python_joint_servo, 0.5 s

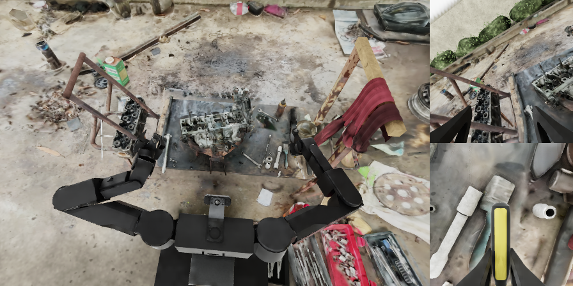R joints -77 60 84 -80 -85 -4 66, 524 -395 70, 29 7 -95, 28 -96 1, 18. L joints 93 -76 -69 146 48 43 -72, 358 292 378, 98 4 -19, -6 -87 -48, 64. Camera -180 -4 1205, 54 4 -84, 9 -100 1
right.servo_j([-1.345, 1.041, 1.463, -1.396, -1.475, -0.075, 1.160])
right.gripper.move(0.018)
left.servo_j([1.621, -1.334, -1.205, 2.546, 0.830, 0.757, -1.251])
left.gripper.move(0.064)

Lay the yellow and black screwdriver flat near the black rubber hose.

right.servo_j([-1.411, 1.058, 1.445, -1.590, -1.500, 0.016, 1.255])
right.gripper.move(0.000)
left.servo_j([1.418, -1.304, -1.402, 2.569, 0.445, 0.756, -1.160])
left.gripper.move(0.066)
